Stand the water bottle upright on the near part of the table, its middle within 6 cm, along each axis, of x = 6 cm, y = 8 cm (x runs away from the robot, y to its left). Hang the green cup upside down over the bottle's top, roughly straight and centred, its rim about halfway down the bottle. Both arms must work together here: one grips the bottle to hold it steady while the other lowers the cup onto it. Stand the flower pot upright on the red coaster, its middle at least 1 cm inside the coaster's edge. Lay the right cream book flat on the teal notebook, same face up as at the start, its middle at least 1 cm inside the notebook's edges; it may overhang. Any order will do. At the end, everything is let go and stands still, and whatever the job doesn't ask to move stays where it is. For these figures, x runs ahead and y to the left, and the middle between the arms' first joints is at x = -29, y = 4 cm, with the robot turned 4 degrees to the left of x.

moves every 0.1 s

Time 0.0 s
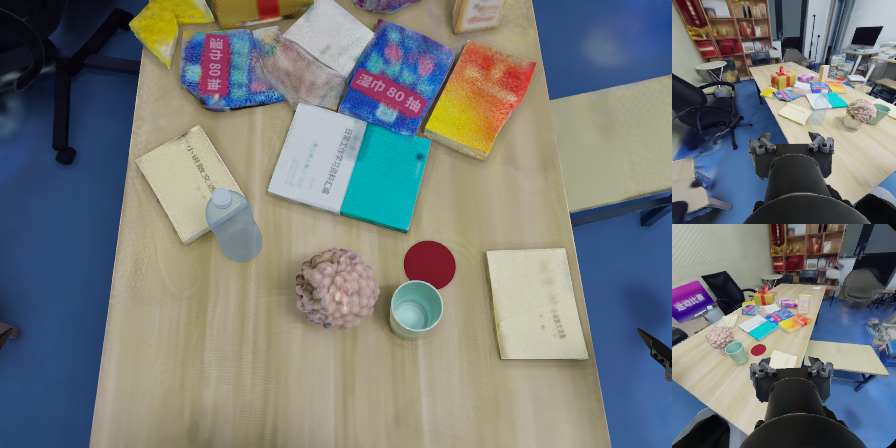C568 R605687292467559574592502539090e604654153 L386684294534557575591500459090e388652151

R500506503502497501500 L514502504501502498460
R500513505504494502500 L527504507502503496460
R502521508506491504500e512495510 L543507511504505494460e497492500
R503524510508489505500e516497515 L551508513505506492460e494489502
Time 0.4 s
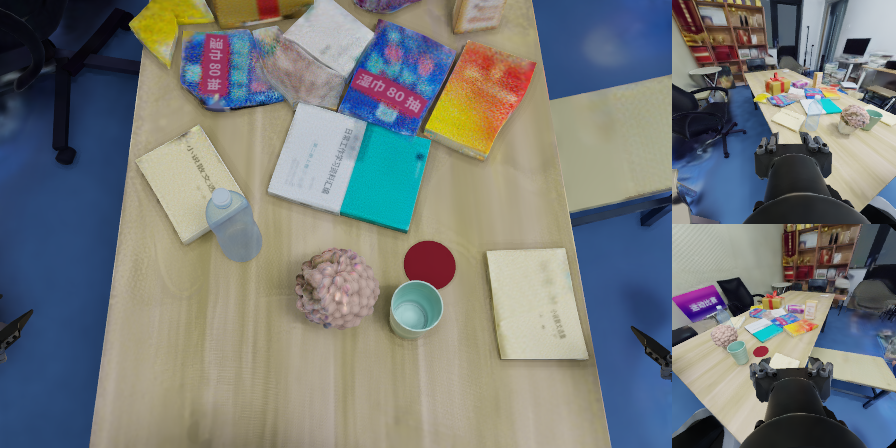C568 R605692295457552574587501550090e607654156 L398685298540551576589496455042e387652152

R504531509507488505500 L560513512503508491460
R505532511508487505500 L564512514504508491464
R505532512509487505500 L566510515505509490480
R505533512509487505500 L566510515505509490495
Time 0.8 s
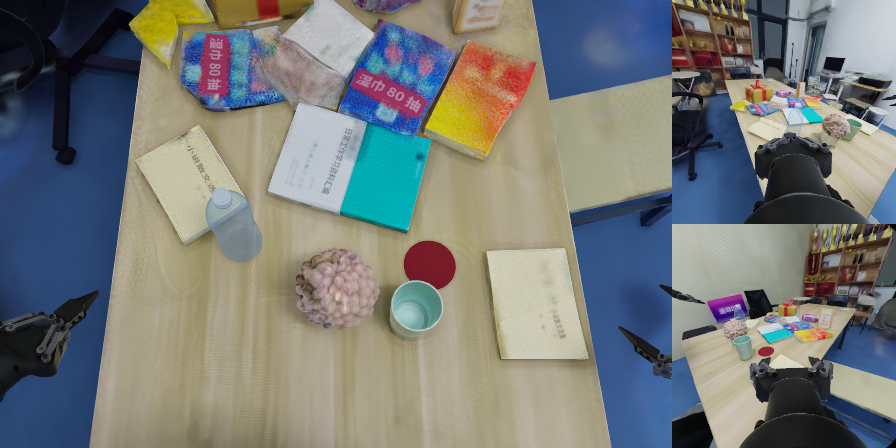C568 R605704299439538570575498566090e615657167 L423690303554541573583488445000e383654157

R504533513507487504500 L565511515505508490500
R504532514506487502500 L566511514505508490500
R503530515504487498500 L566510514503509492500e471507540
R502531515502487495500e525484554 L565508514502509494500e467505551
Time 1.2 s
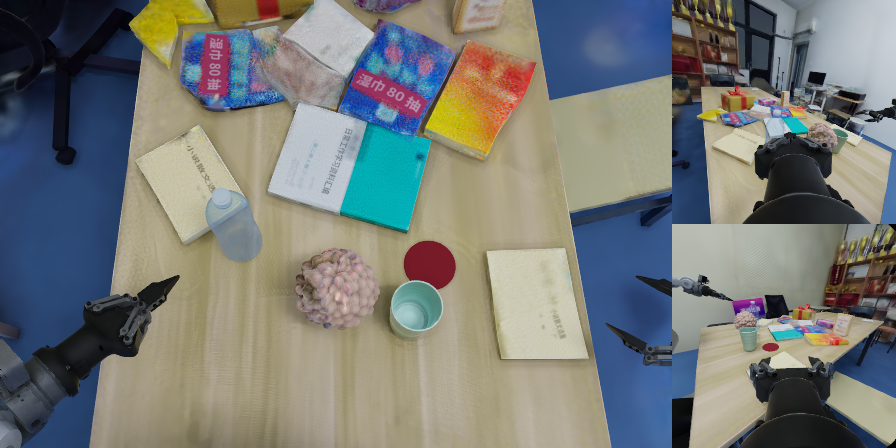C568 R605716305426532559560492580090e625658185 L448694310566529569575483436000e373658172

R499528517500486492500e524476557 L565506514500509497500
R498530515498486490500 L565505514497510499500
R498526515498486489500 L566502515496511502500
R499524513497487488500 L564502515495511504500
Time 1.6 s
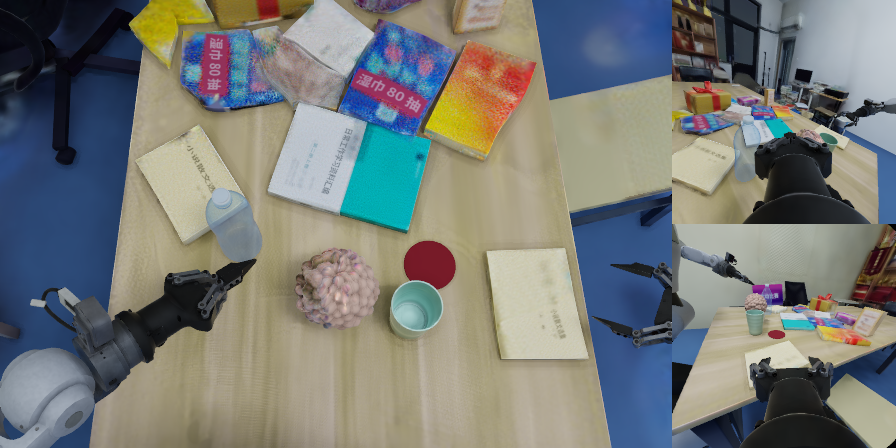C568 R603727310421545542540487591090e632652206 L474696315574532559566479428000e362659202

R500518513496487488500 L563501515495511505500
R499513513496488489500 L569499518494511505500e533583567
R500508512496489489500 L575494521495511504500e544579579
R500507509495489489500e498504526 L574493521496511504500e540545589
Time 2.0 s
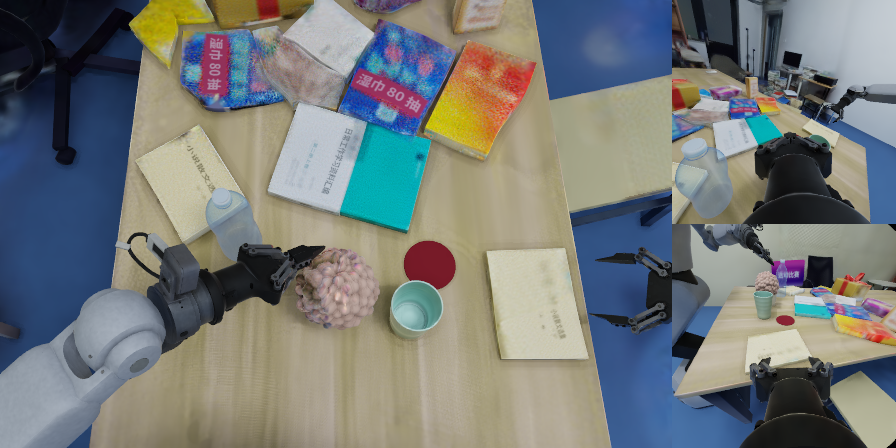C568 R603733313423559525523489597090e631660215 L495698320578542546559477422000e370680225

R501506508495490488500e498501527 L566501516495509506500
R502507506494489487500 L559510511494508508500
R500506506494490489500 L556521504493507510500
R501507505494490489500 L553529501492505512500
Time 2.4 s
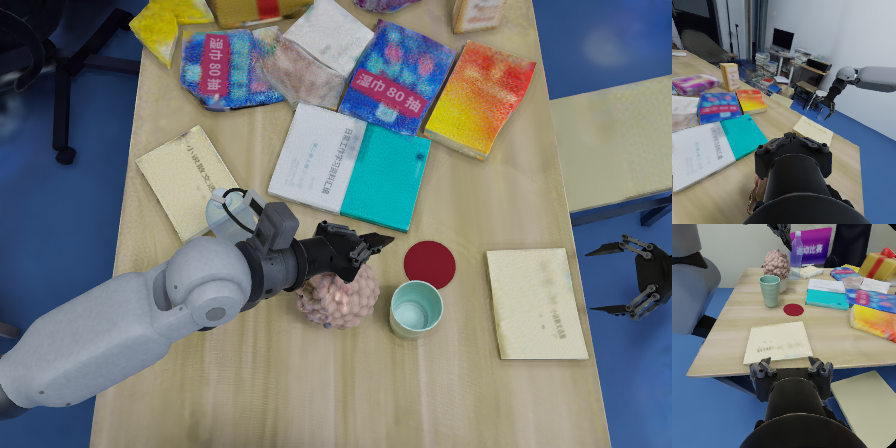C568 R603736316432572508506495600090e631657227 L521701324578553534552474419000e382678260

R503506503495492490500 L552536495491504514500e543470572
R503504502496494492500 L550539494491503514500
R502503501498497496500 L549541493491502515500
L548541492490502515500e566476549
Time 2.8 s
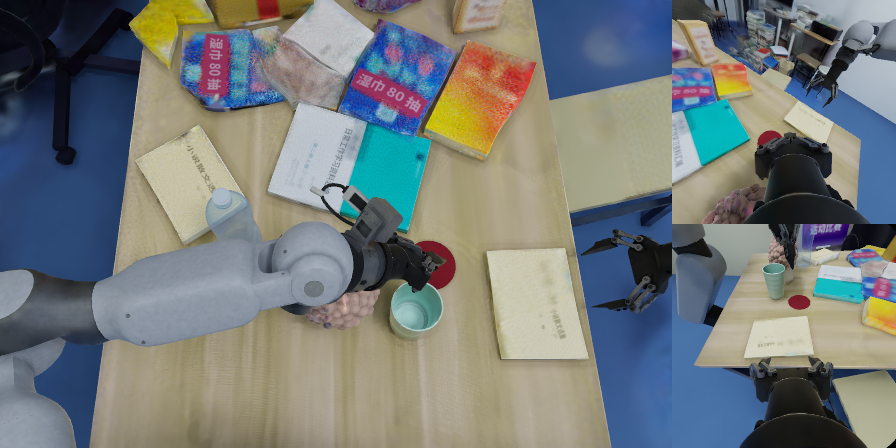C568 R604738316439580498497500600090e631652235 L542716320567571521554473420000e404670285

L545537494492502514500e565473541
Re501492503 L540536499493501513500
Re501491504 L533531499494501511500
R502500499 L526525500495501509500e547478516
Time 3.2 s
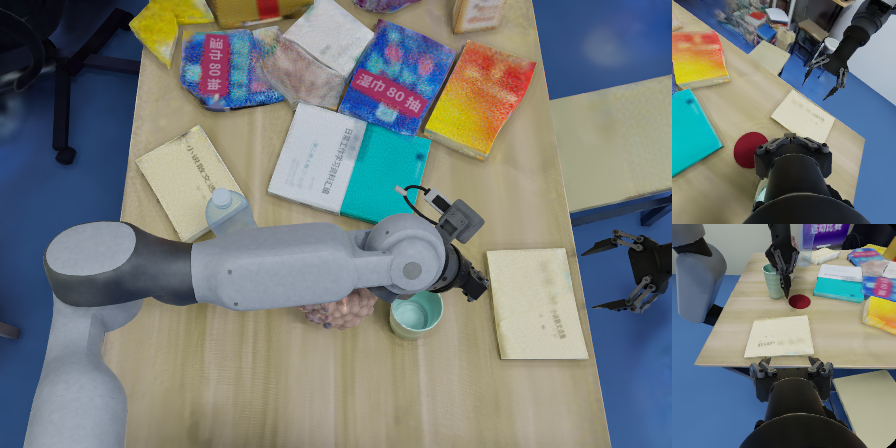C568 R604738316440580498497500600090e631650235 L560730316554583510556473422000e430662298

L512514503498500505500e525482510
L502504505
L498501503
L499500501
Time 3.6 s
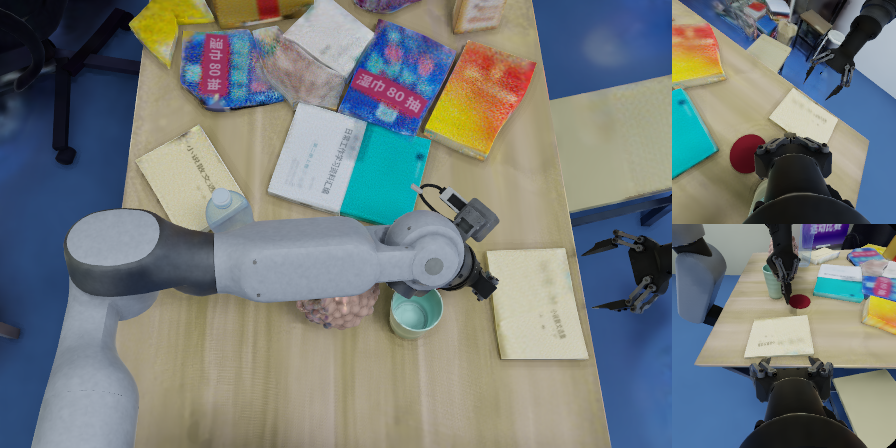C568 R604739316440580498497500600090e631650235 L563733316551586508557474422000e436658300

hold
hold
hold
R499506500 L503513501
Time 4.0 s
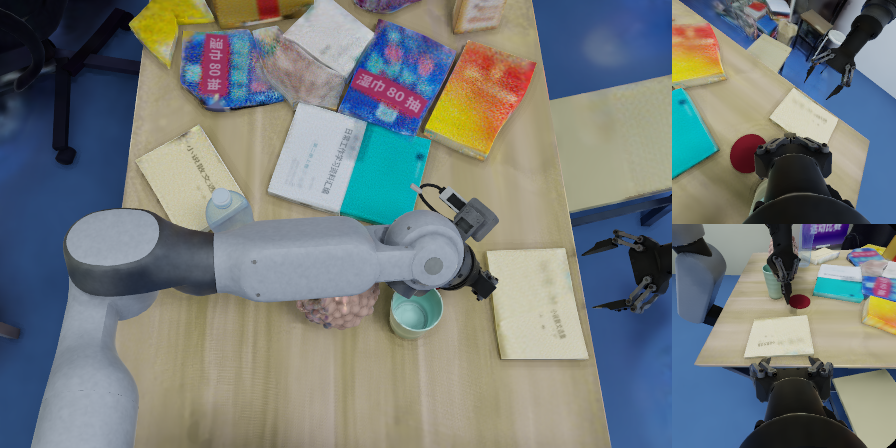C568 R604739317440580498497500600090e631650235 L563734317551586509557474422000e436658300

R498513499 L506526502
R498517498 L504526499e510497502
R499516497 L502518498e508487504
R499514498 L501512502
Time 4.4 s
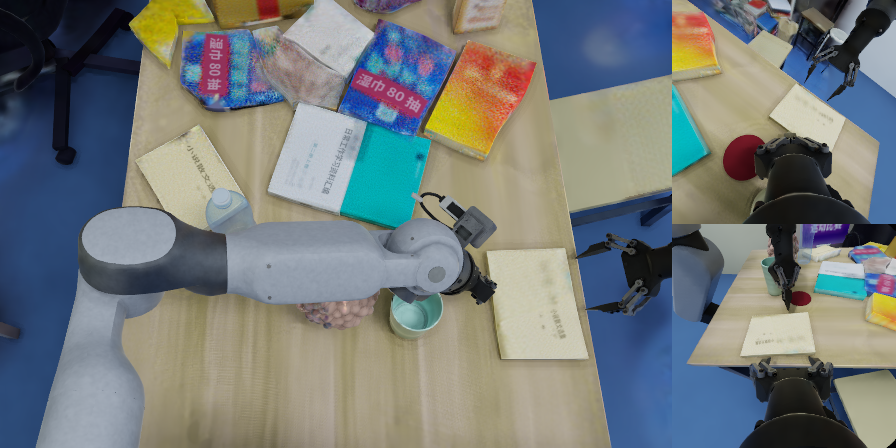C568 R603743317439580499497500600090e631651236 L565741317551586508557474422000e439657300

R499514498 L503513500
R497511498e499498506 L505509499e510490503
R496507498e500495506 L505506498e511486504
R493502500500499500500 L506500500500500500500
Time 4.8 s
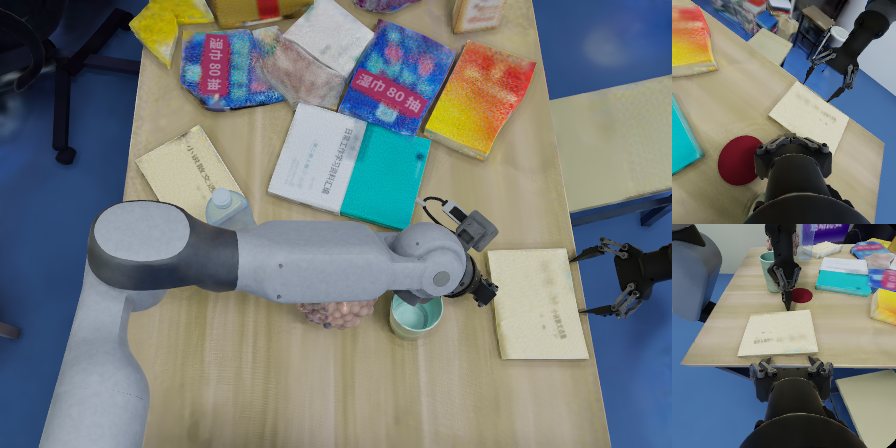C568 R602747316440580498497500600090e630651238 L566745317551586508557474422000e442654301

R489500501500498501500 L510497498
R484499501500498503500 L514493495500501497500
R477498502500498504500 L519489492499501496500e509491502
R475495503501498504500 L520486491499501495500e509489503
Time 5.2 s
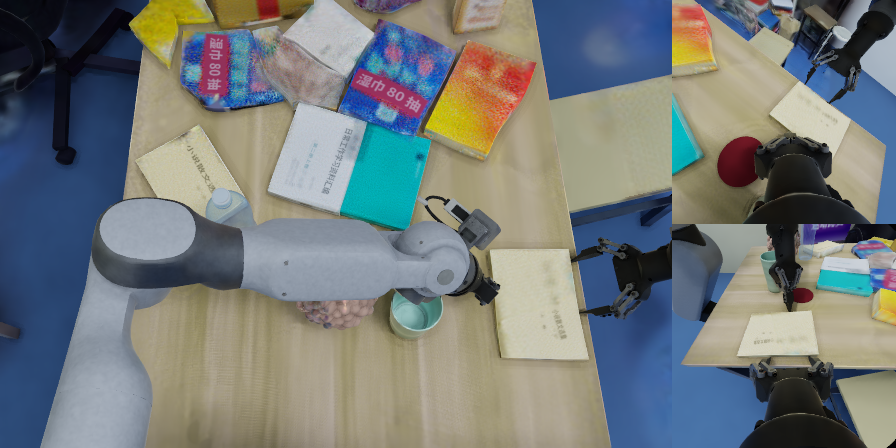C568 R602747316440580498497500600090e630650238 L566745317550586509559474423000e444652302

R473492504501497505500 L522483491500502495500
R473484503501497505500 L522475489499502494500
R474477503501497505500e501491502 L522467490499502494500
R474473505501497506500e501490502 L521464491499502495500
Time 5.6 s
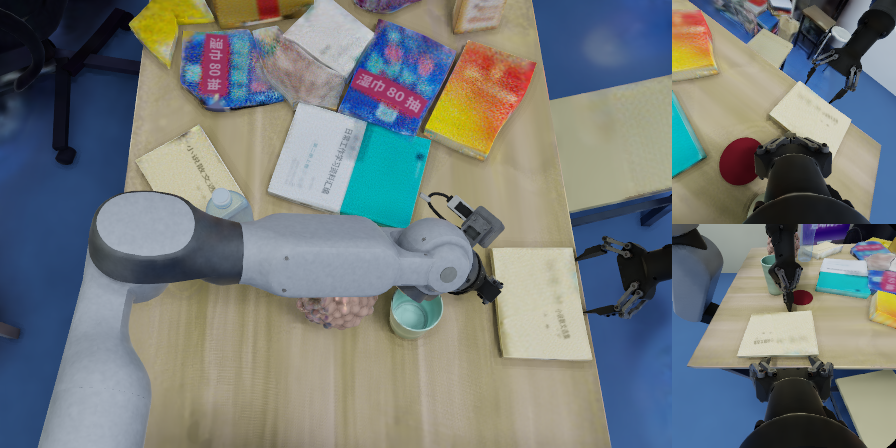C568 R602743316441580498497501600090e631648236 L567741317550586508558474423000e444649302

R473475505501496506500 L520465492499501495500
R473483504501496505500 L519474491499501495500e504487502
R473490504502497505500 L519480491500501494500e504491501
R473493504501497505500 L520485491500502494500
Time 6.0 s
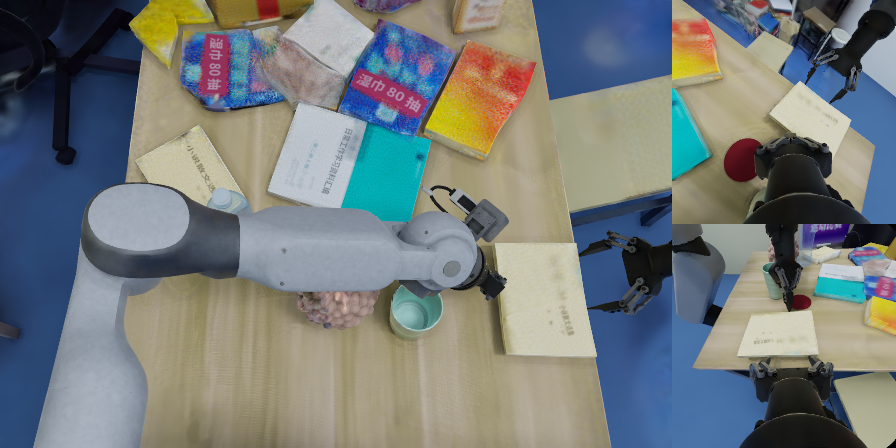C568 R602739316440580498497500600090e632646236 L567737317549586509558474423000e444645303

R474494503501497505500 L520486490499502494500
R473495504501496505500 L520486491499502495500
R473495504501496505500 L520486491499501495500
R473495504501496505500 L520486491499501495500
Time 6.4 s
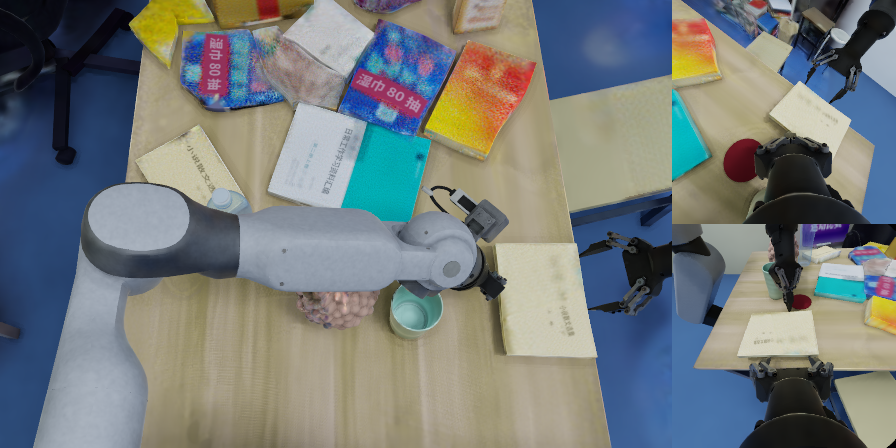C568 R602739316441580498497501600090e632646236 L567737317550586509558474423000e444645303

R473495504501497505500 L520486491499501495500
R465494512501498506500 L512485500500502494500
R456493519501499506500 L505485509501503494500
R444492528502500506500 L495486519501505494500
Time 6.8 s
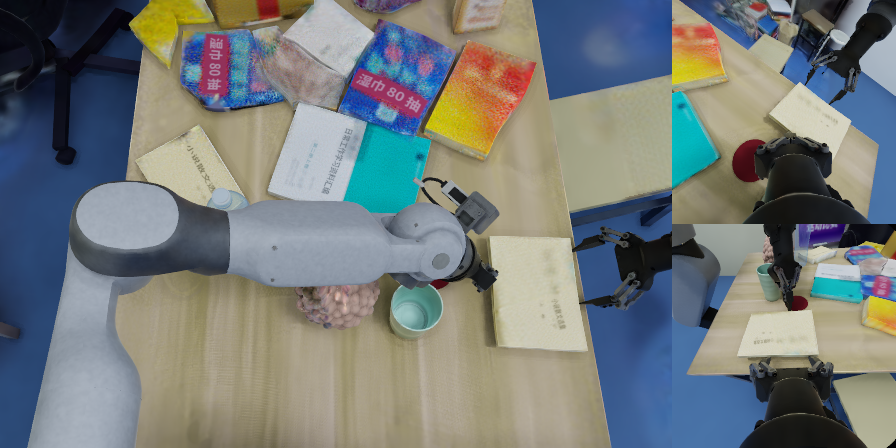C568 R598739319440580499501501600090e631647238 L563737322551586509556475421000e440643303

R438491532502501505500 L491486523501505494500
R434490534502500506500 L488487524500505495500e485481501
R434489532502500506500 L489487522500506495500e489479501
R434488533502501506500 L490487522501506494500
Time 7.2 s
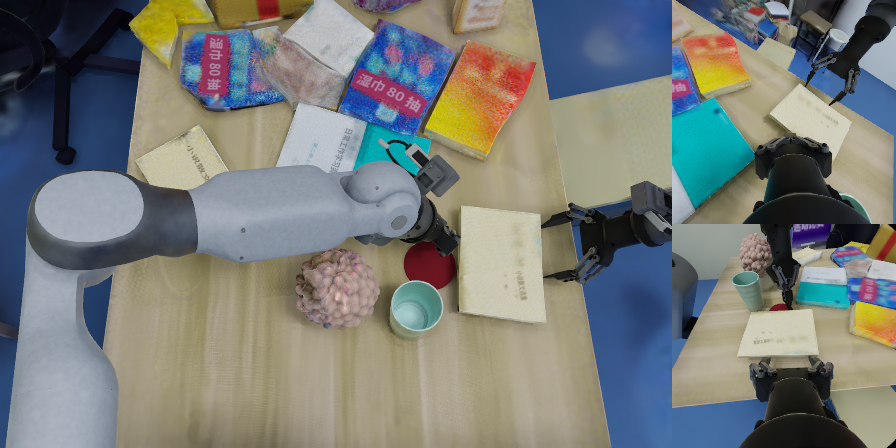C568 R585740331441581504509501600090e629649244 L550736337551585509552477417000e433638303

R433487532502500506500 L491488521501506494500
R433486532502500506500 L492488519501506494500
R433485532502500506500 L493488519500506494500e498485500
R433485532502500507500 L494489519500506494500e501484500
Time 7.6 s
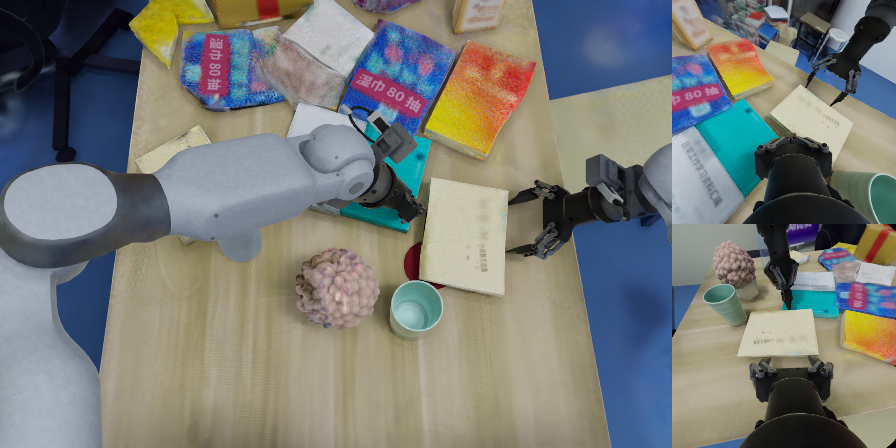C568 R572740343442581508515501599090e625653252 L537737351552585509547480414000e427633302

R433484533503501507500 L495489520501507494500
R432483532502501507500 L497489519500507494500
R432482532502501507500 L497490518500507494500
R432481533502501507500 L498490519501507493500
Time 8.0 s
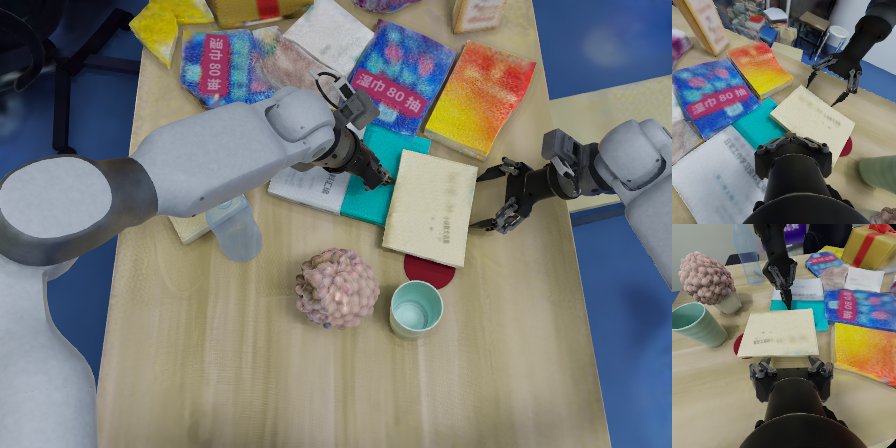C568 R558741355443581513523501597090e619656261 L524736365553585509542483411000e427631302

R432481532502501507500 L499491517500507493500
R435482528503500507500 L503493513499507494500
R439483524502500506500 L507497509499507494500
R450486515502499506500 L518501498498506494500
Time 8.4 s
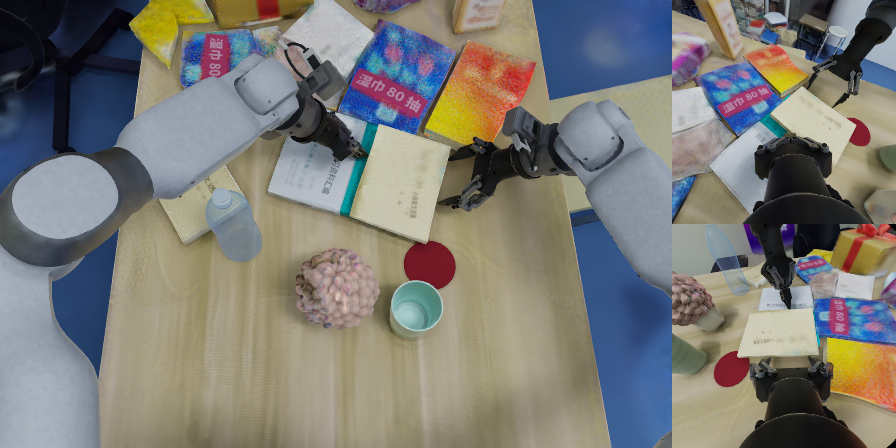C568 R547741366444581517529500596090e612659269 L513736378554584509539485409000e427632302

R457488509502497507500e486512511 L524503490498505494500
R469492502501497506500e490511506 L526504485498505495500
R475494500501497505500 L522504485497504496500
R485495499501497504500 L514502489498503497500
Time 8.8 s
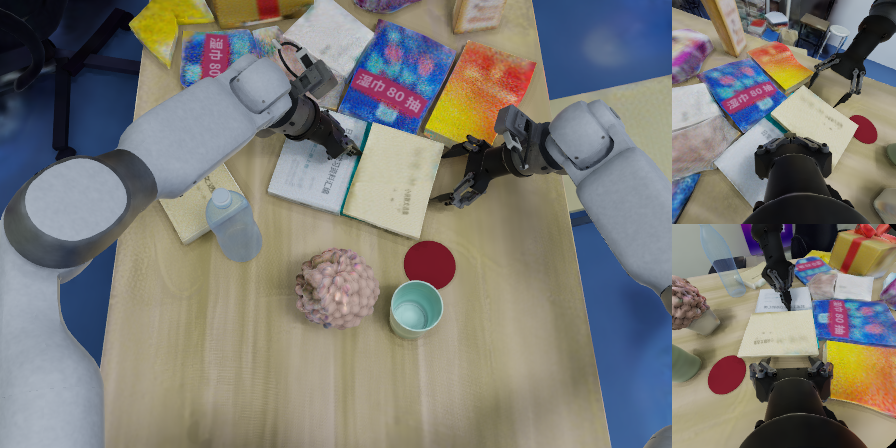C568 R545742367443580518529500596090e611661270 L512739379554584509539485409000e428635303

R492497500500498502500 L505502494499501499500
R498498498 L499501498500501500500
R504499498500500500500 L493500501500500500500e493504498
R510496497 L489490503e489499498
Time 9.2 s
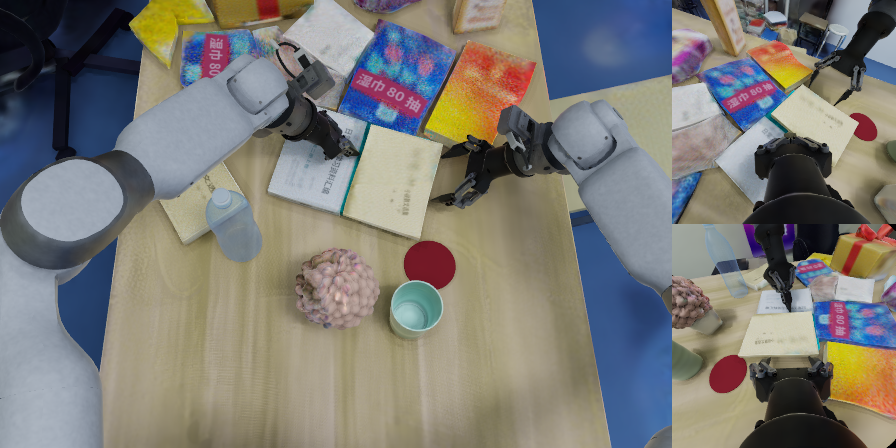C568 R546741366442580517528500596090e611661269 L510739379554584509538485409000e427635302

R515493496 L487483504
R513491497 L490479503
R510490498 L492479503
R504493499 L496488501
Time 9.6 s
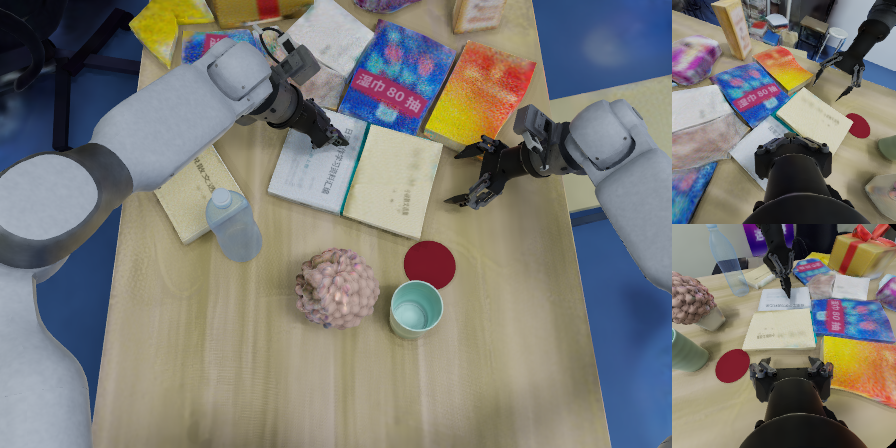C568 R550739365442580517529500596090e614659267 L505732381554584509539485409000e423631302

R501496500 L499496500
R498498500 L501500498
hold
hold
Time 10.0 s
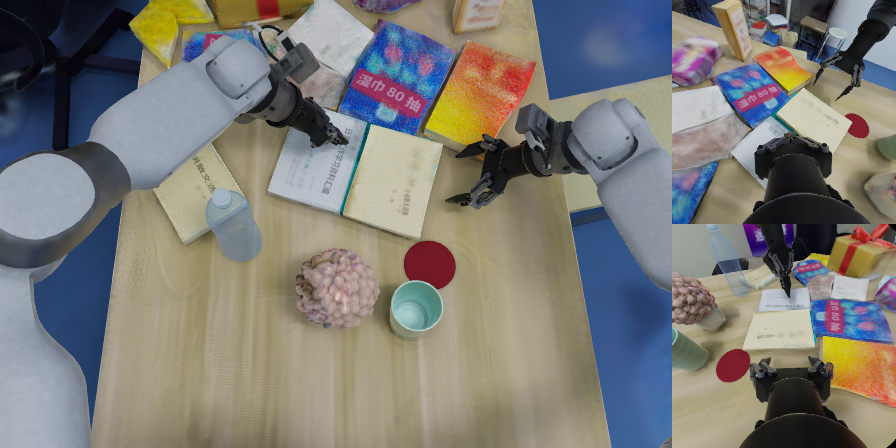C568 R551738365442580517529500596090e614659266 L505731381554584509539485409000e422630301

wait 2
R504496491499500508500 L505491490500498498540
R508493482498500515500 L509483479501496496540
R521496473496501521500 L515472467501495494540
R521493468496500526500 L520467458500495492540
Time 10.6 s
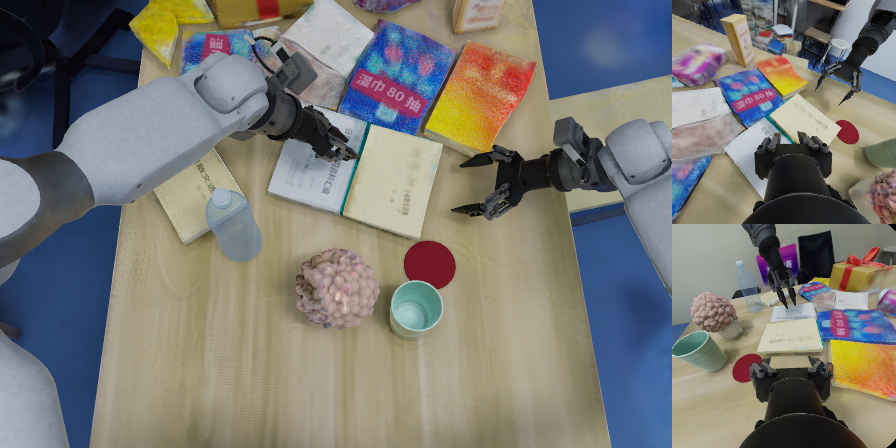C568 R551733358426566515526508596090e617661262 L507725375557581514544484412040e413627298

R525494464497501527500 L523462452500495491540
R526493462498501528500 L523461448501494490538
R524492458504502526500 L519462445503494489522
R523493459510504522500 L513466444505494488509e458498471
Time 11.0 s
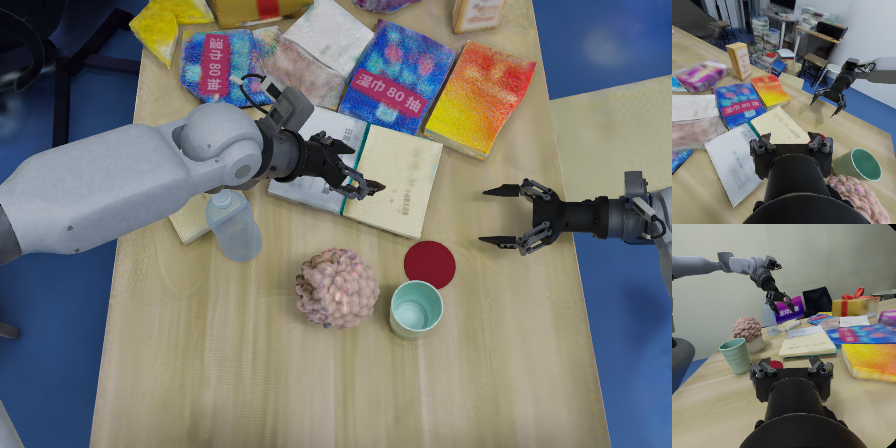C568 R559727343406530515521515597090e620668251 L514710357566572523551480416087e396624289

R520491454517505518500 L502474442509494486500e452509462
R516490453522506515500 L494480439511494485500
R510493451521508511500 L483490435514493484500
R504497452518510508500 L478494434517492483500
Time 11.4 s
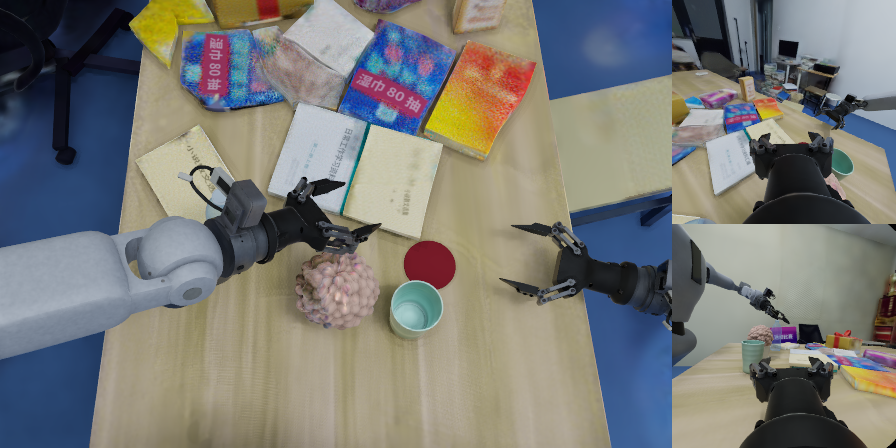C568 R566722323405499531531487594090e626668228 L508698335576545546557487419089e374631269

R493502451509510504500e501514428 L473500431515492482500e459540433
R487506453502512502500 L472501432515492482500e469538436
R478507455496514500500 L470503439515490483500
R472513453489514498500e505468443 L472508440512491485500
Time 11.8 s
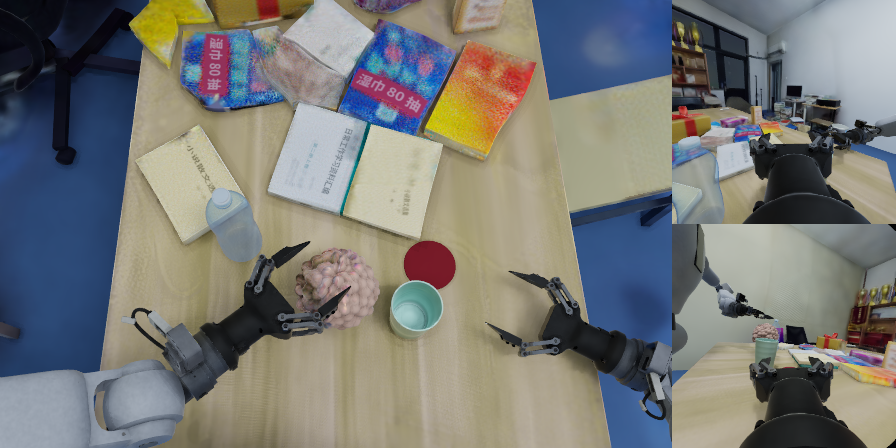C568 R560726306413499549549487586090e626668202 L496695311577509563564493423089e362644247

R466514455487512497500e504466455 L475521451507492491500
R465514459487511498500 L478533461503492497500e500527483
R468510472490509499500 L484547475497493504500e502526487
R470509481492506499500e486506465 L487557485492493509500
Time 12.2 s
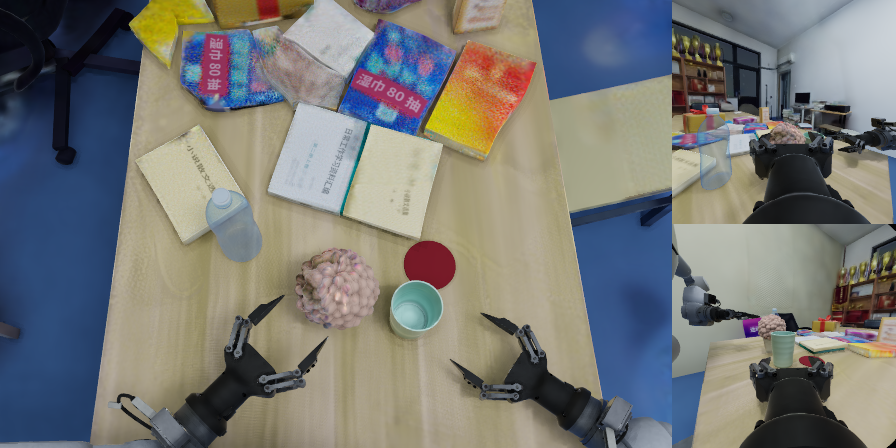C568 R547732293421512561561498579090e626659188 L488708298570506571572495430089e362653241

R477506494496504499500e481520468 L492556493491494512500
R483502503498503500500 L495557495489495514500
R492500505 L496548497490496512500e505517499
R496499501e492510491 L497538497492497509500e504516496
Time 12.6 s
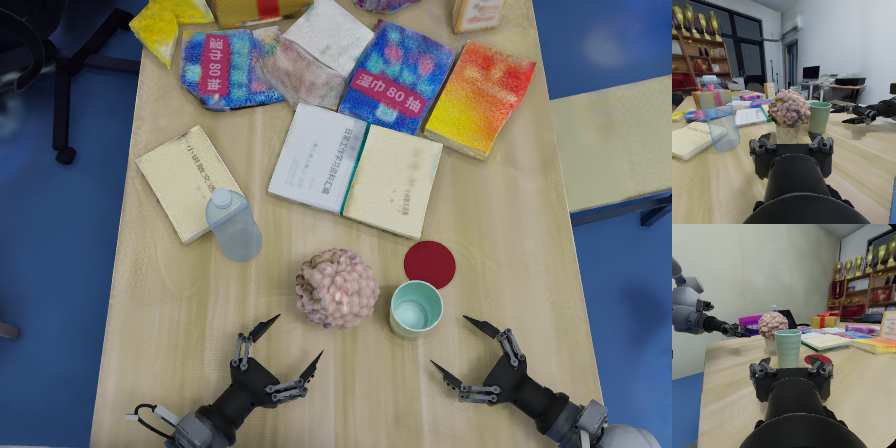C568 R542733294423514563563500577090e621664181 L486729296562528573576500436089e364659243

R499502499e492509491 L498521499496498504500
L499507500
L499502500
hold
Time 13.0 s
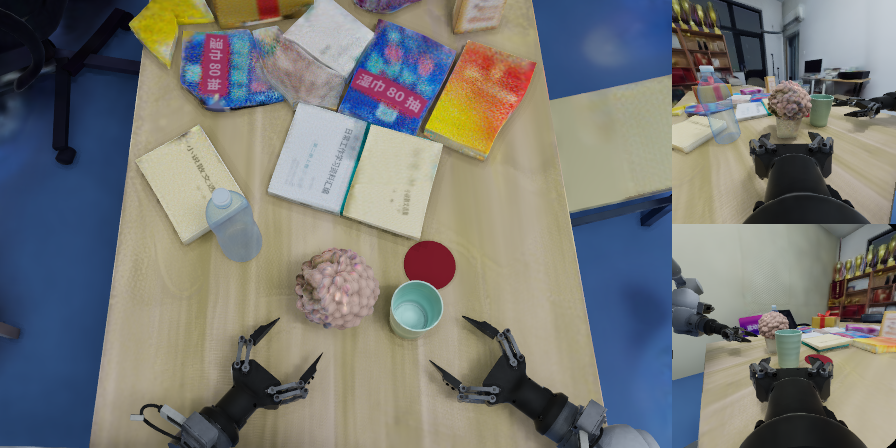C568 R542733294424514563564500577090e619667179 L486732296561531573577500436089e365662243

hold
R494501504 L505503507
R488502509 L510505514
R481501514 L515506522500499500500
R477501517e486528502 L518508526
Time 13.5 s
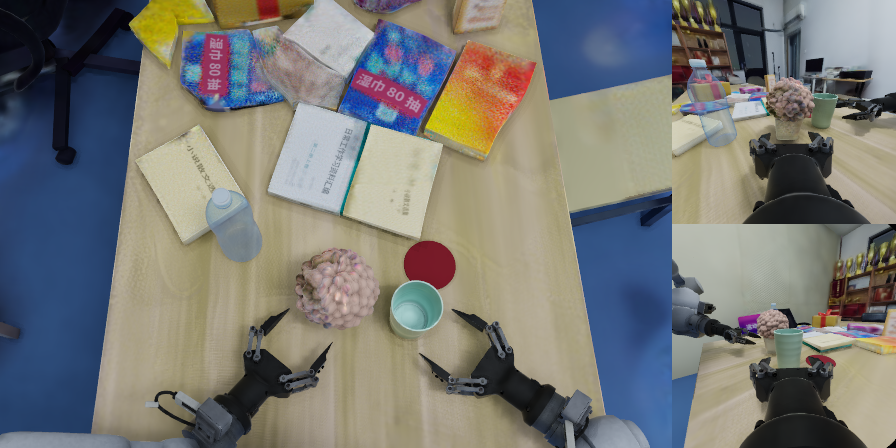C568 R538734297424515563564500577090e618670181 L489734300560531573578499437089e367665246

R476501518e484530503 L520508528
R476501519 L519509528e516520512
R479502517 L518508526e514519509
R481502515 L515509523
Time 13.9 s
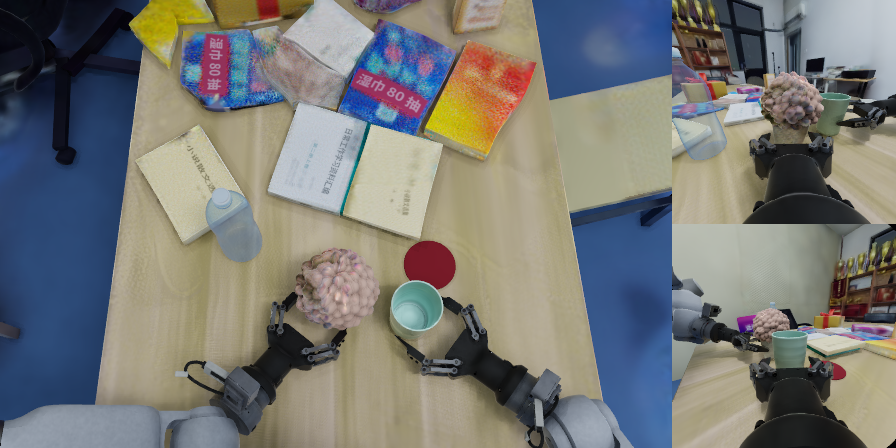C568 R528735305424514563564500577090e613681183 L498738312560531574578500437089e374672252

R486503511 L511508516
R490502508 L508505512
R496502504 L504503507
R499501502 L502500503
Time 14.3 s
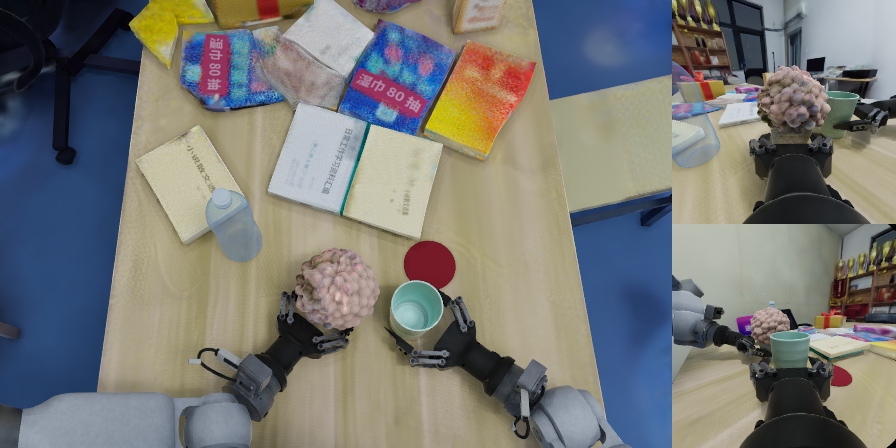C568 R524736307423514563563500577090e611685185 L501740316560531574578500437089e377675255

hold
hold
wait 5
R500500500500500500465 L500500500500499500467
R500500500500500500465 L500500500500499500467
